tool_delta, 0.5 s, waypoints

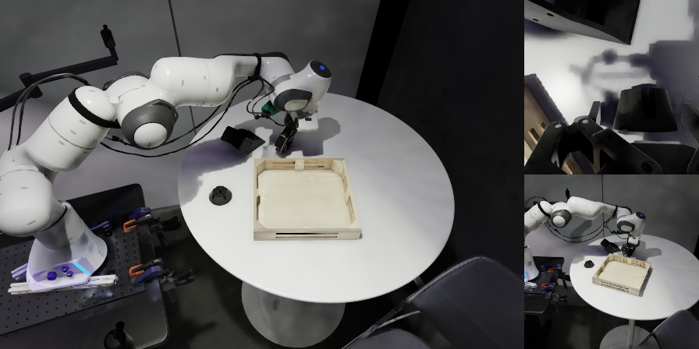R 80 816 857, -24 96 15, 54 0 84, 84. Camera 837, 0 75 66, 100 0 0

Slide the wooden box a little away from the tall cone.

R500495459500497495500
